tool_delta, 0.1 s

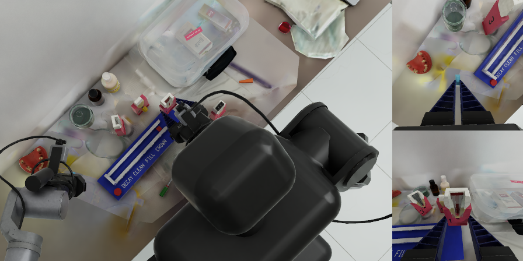R -77 1347 332, -67 37 64, 69 0 72, 48. L -347 1355 129, 2 94 34, 100 0 -8, 11. Camera 1439, 0 98 19, 100 0 0

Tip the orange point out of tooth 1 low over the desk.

R482492500502499500457 L500500500500500500489
